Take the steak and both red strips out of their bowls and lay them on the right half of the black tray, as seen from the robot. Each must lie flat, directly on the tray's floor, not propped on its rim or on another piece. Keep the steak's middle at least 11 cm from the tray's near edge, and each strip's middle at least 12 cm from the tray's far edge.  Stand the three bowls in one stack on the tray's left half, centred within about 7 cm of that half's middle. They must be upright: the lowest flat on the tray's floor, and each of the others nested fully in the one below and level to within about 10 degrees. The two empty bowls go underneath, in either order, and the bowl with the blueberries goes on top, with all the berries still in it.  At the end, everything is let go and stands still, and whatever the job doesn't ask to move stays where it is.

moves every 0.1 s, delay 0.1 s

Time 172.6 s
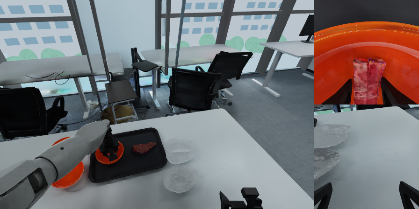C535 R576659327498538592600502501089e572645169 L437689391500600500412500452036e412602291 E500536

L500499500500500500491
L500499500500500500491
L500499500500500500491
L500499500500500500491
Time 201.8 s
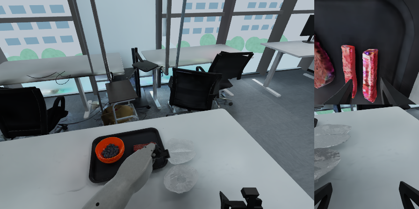C535 R575662325499538592600502500089e570648166 L489690377488591539527541413036e439643263 E500536

L500503502e521509491
L504506498
L507509493
L502507496e517506492
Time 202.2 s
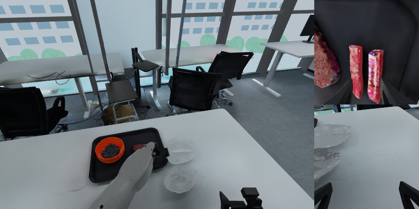C535 R575662325499538592600502500089e570648166 L489689378488591541527542414036e444645261 E500536

L499504499e521507491
L502505498
L508507495
L502505497e517504493
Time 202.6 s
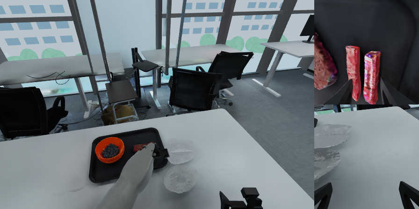C535 R575662325499538592600502500089e570648166 L489691378488591540527542413036e449647258 E500536

L499503499e520505492
L503506497
L507507495
L502504497
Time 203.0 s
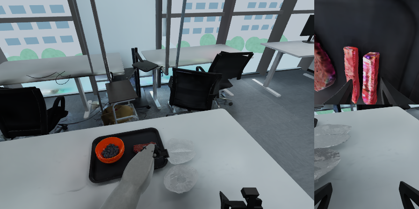C535 R575662325499538592600502500089e570648166 L489692378488591540527542413036e454649257 E500536

Le508501497
Le508501497
L501502498
L504501498
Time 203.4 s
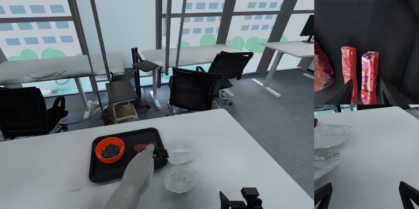C535 R575662325499538592600502500089e570648166 L488692378488591540527542414036e455649256 E500536

L500500500
hold
hold
hold
hold
